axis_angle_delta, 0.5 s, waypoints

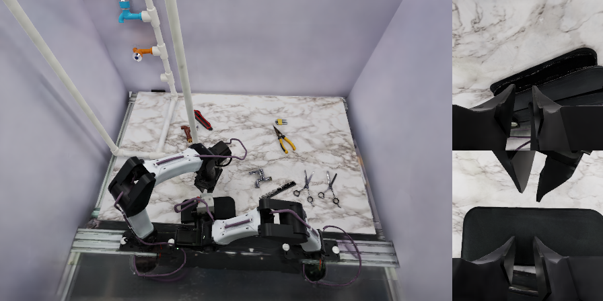R 122 96 51, 89 15 -44, 16 -99 -2, 26. L 200 96 63, 8 -2 -100, -36 -93 -1, 25. Camera -182 -9 999, 52 3 -85, 4 -100 -1

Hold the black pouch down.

right position: -0.3 -0.3 -2.8; rotation: -0.71 0.47 0.53 1.8; gripper: 2.6
left position: 0.4 -5.9 0.8; rotation: 0.14 0.21 -0.97 16.6; gripper: 2.6
